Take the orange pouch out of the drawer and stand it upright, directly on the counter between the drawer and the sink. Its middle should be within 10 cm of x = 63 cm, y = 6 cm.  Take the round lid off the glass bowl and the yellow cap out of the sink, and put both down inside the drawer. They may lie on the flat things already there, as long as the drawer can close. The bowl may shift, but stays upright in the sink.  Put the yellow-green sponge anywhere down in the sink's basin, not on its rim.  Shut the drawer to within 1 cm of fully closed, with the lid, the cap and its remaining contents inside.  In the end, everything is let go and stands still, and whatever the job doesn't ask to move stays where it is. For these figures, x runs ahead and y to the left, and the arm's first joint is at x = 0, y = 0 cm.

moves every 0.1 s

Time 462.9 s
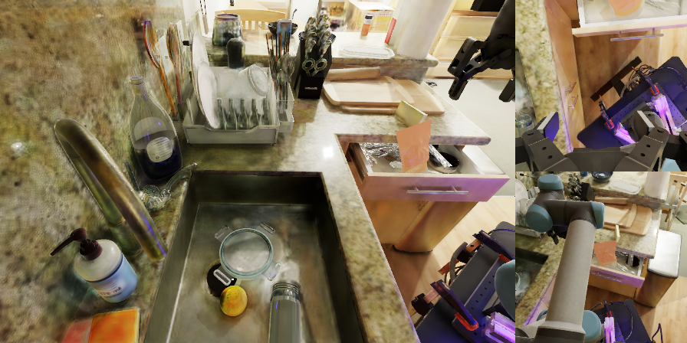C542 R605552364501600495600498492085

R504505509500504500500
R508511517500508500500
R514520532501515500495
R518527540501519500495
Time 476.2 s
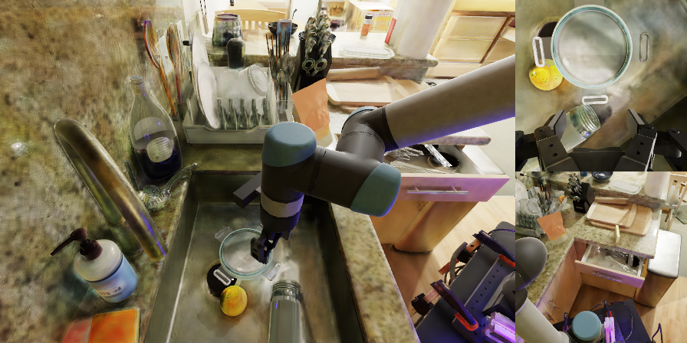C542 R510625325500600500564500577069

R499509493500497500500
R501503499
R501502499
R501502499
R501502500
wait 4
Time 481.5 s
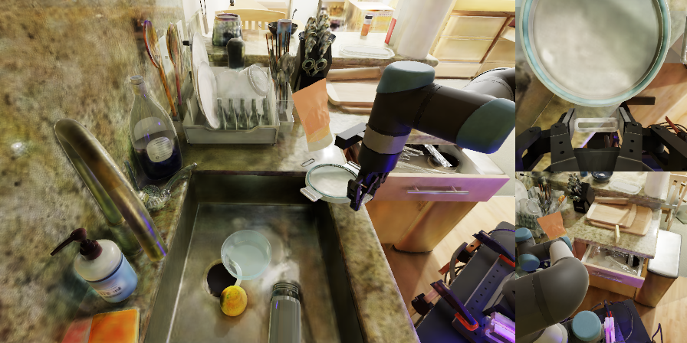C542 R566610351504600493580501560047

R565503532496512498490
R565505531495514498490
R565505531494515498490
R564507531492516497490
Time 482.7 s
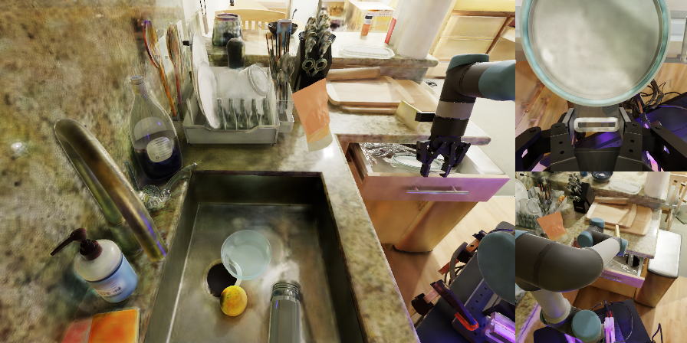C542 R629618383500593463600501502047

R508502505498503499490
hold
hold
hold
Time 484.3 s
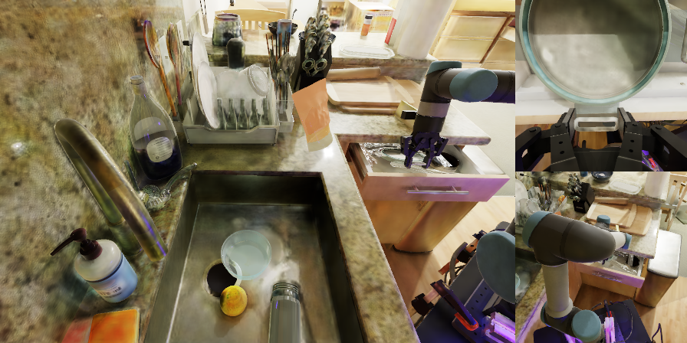C542 R630630406500595469600500500047

R499531519520500500490
R499531517520500500490
R500531515519499500490
R500530513518499501490
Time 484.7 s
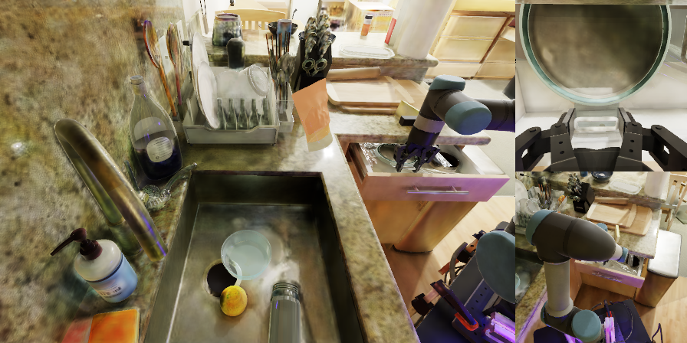C542 R630641413500600494600500500047

R500528508513499501490
R500525504510500501490
R500521500506500500490
R500519498504500500490
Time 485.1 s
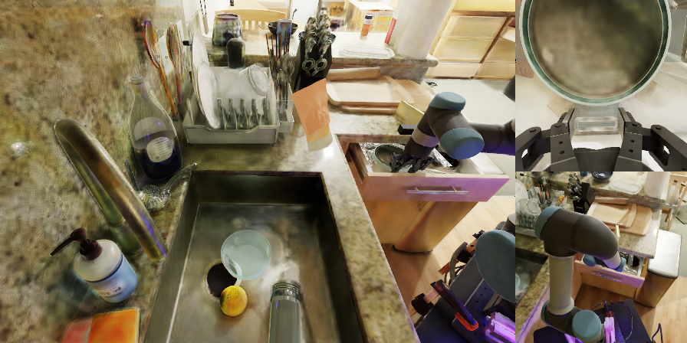C542 R630649415500600507600500500047

R500512498
R500506498
R500501498
R500501498
R500501498
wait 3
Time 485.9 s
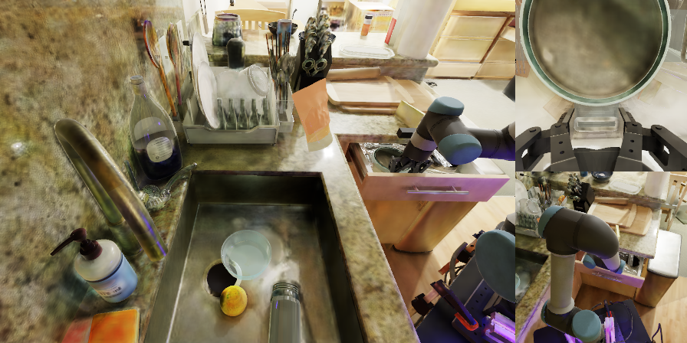C542 R630652414500600508600500500047

R500499500500500500517
R500499500500500500517
R500499500500500500517
R500499500500500500512
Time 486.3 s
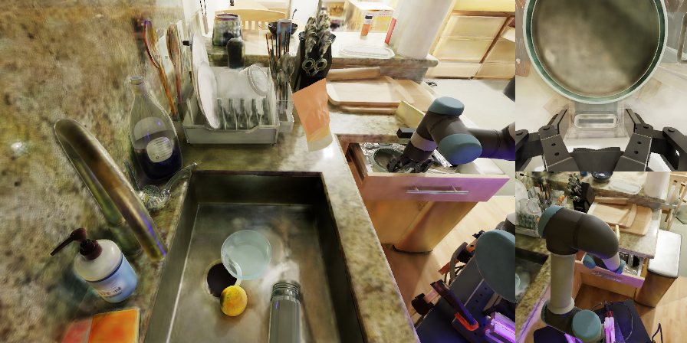C542 R630652414500600508600500500064

hold
hold
R500486500499500500500
R500473500498500500500
R500451501496500500500
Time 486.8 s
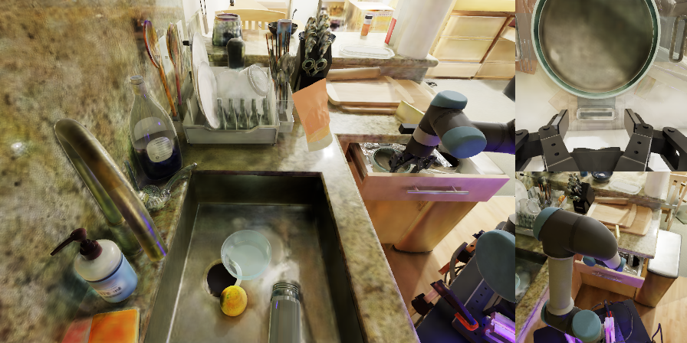C542 R630646414500600505600500500064

R500438501495500500500
R502427507496500500500
R503425512497500500500
R506425520
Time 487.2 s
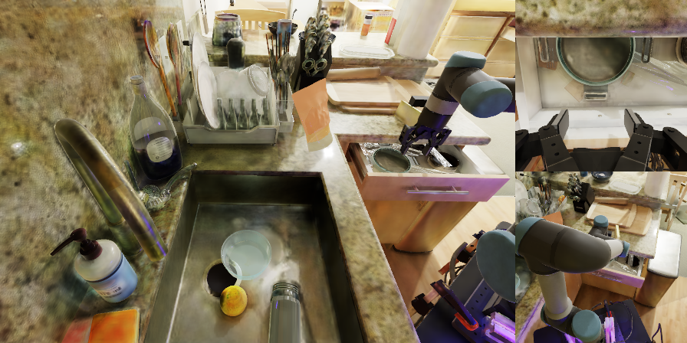C542 R630620416499600500600501500064

R507426523500499499500
R512435536501496499500
R515443546501492500500
R520464561500488500493
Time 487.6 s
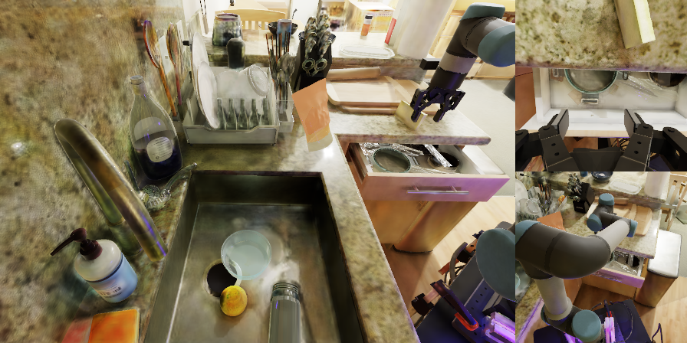C542 R634598430500600500600500506064

R522480567500485500493
R523495570500484500489
R523498568500483500495
R518501555500487500494
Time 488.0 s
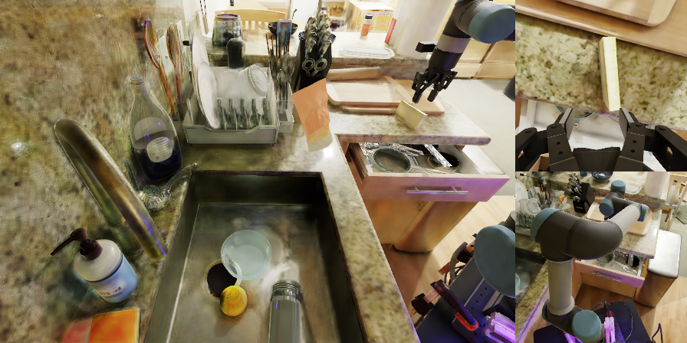C542 R642594454499600500596500526052

R514501543500489500500
R508501521500495500500
R504501509
hold
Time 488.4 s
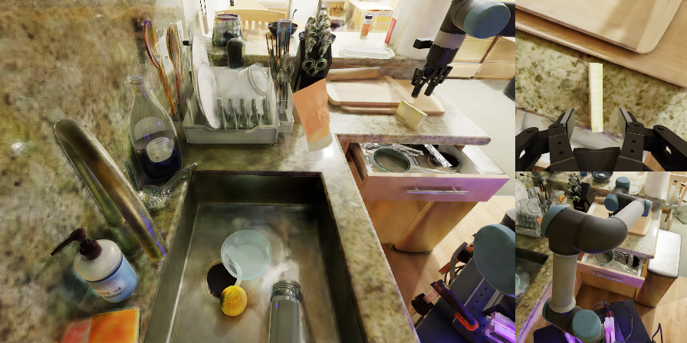C542 R645594462499600500594500533050

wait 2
R500513501499499500500
R500525502499497500500
R500538502500496500500
R500541501500497500500
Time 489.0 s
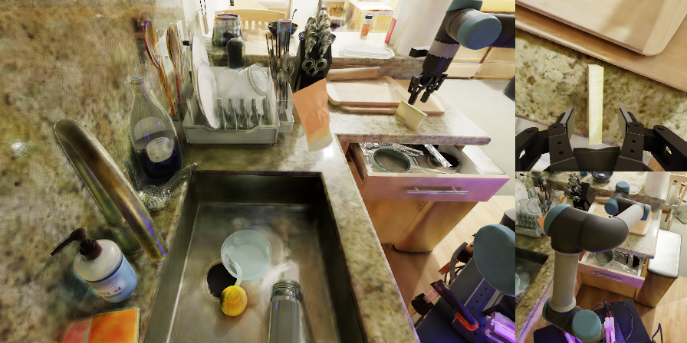C542 R645603463499600500593500536050

R500539500
R500535500
R500521499
R500510499
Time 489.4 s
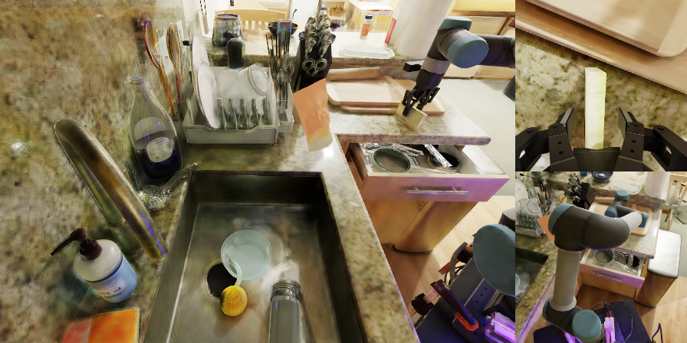C542 R645613463499600500593501536050

R500502499
R500502499
R500502499
R500502499
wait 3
R500501500500500500460
R500500500500500500460
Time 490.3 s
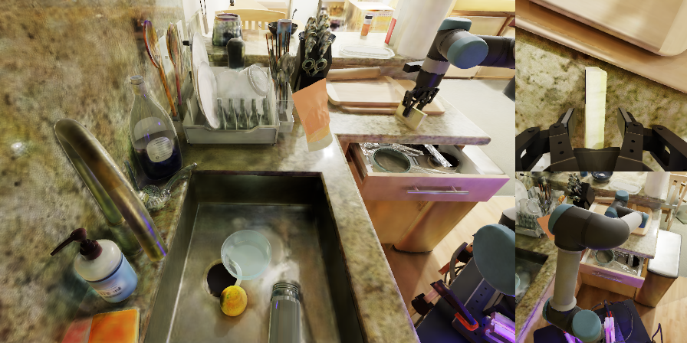C542 R645614463499600500593501536041

R500500500500500500460
R500500500500500500467
R500500500500500500483
R500500500500500500489
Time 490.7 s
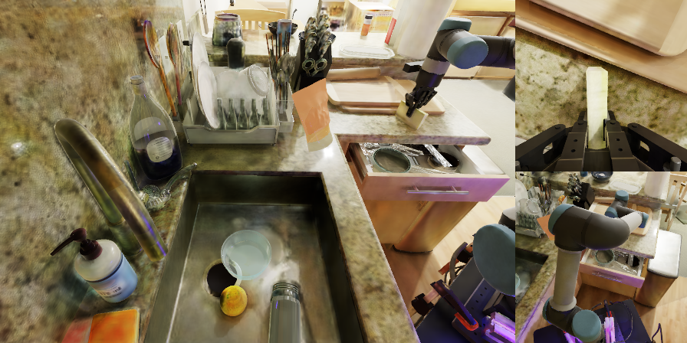C542 R645614463499600500593501536011

R500500500500500500489
R500500500500500500489
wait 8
R498488497
R497476495
R486465482500502499490
R476462471501504499490
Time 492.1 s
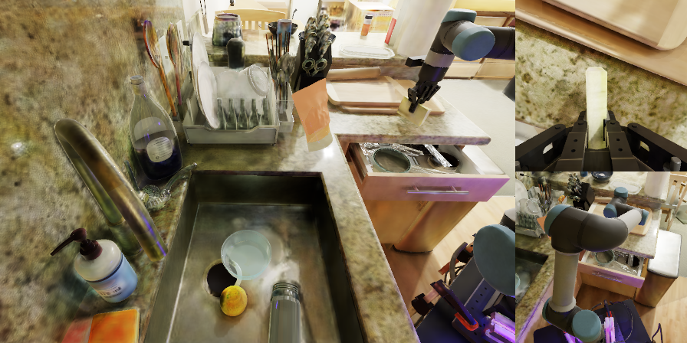C542 R643606459500600499594501535011

R462474456501508500490
R456487449501509500490
R452497445501510500490
R452496446501510500490
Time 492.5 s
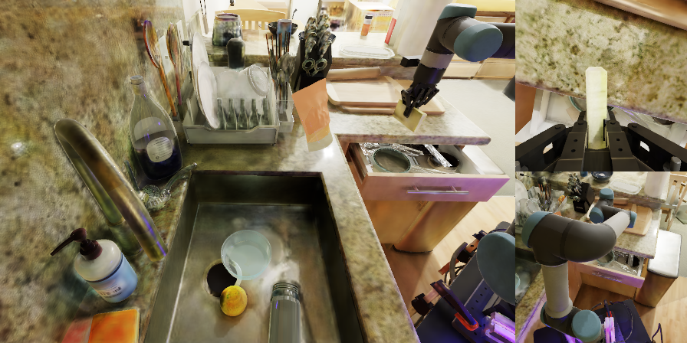C542 R627603440500600499597500525011

R452496446501511500490
R452496446501511500490
R452497445501510500490
R452497445501510500490
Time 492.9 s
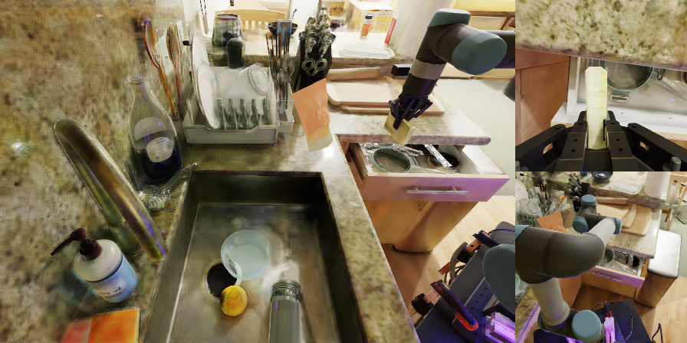C542 R610602419500600499599500512011

R451497446500510500490
R450497447501511500490
R448498448501511500490
R447498449501510500490
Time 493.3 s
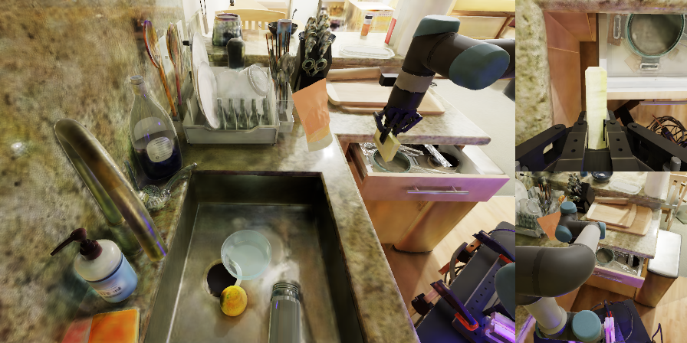C542 R592602400500600500600500499011

R444498453500510500490
R443498455500510500490
R440498457500510500490
R439498460501509500490
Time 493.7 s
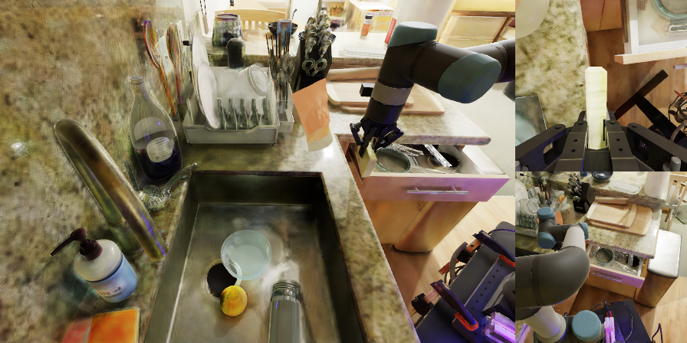C542 R574603385500600499599500488011

R437498463501509501490
R436498466501509501490
R433497469500509501490
R431497472500509500490
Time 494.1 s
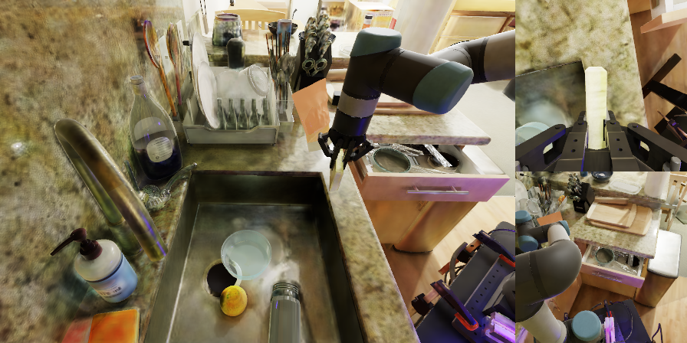C542 R551603372500600500597500478011

R432502473500508500490
R433506473500508500490
R446528479500506500490
R459546484501505500490
